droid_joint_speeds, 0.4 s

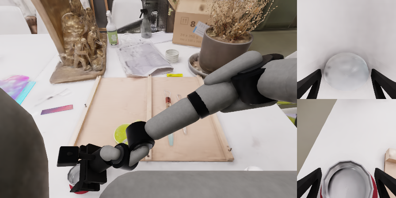R joints -63 -4 -106 -96 55 6 1, 202 281 37, -22 80 -56, 97 26 0, 74. L joints -69 81 -110 -55 -25 -45 -14, 199 591 15, -1 0 -100, -94 34 1, 71. Torso joints 512. Base. Camera 65 60 503, 69 1 -72, 1 -100 -1

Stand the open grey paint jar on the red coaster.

[-0.17, 0.21, 0.00, -0.24, 0.03, 0.00, -0.01, 0.17, -0.11, 0.05, 0.00, -0.03, 0.00, -0.04, -0.07, 0.20, 0.000, 0.000, 0.000, 0.000]
